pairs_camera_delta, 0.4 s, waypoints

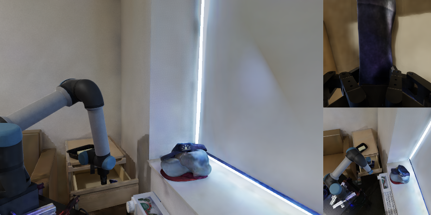R -366 518 1330, -2 99 13, -32 -13 94, 40. Camera 548, 2 -99 -13

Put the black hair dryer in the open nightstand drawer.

position x=+3 y=+3 z=+1 rotation rx=+0.1 ry=+0.0 rz=+0.0 grip=-38
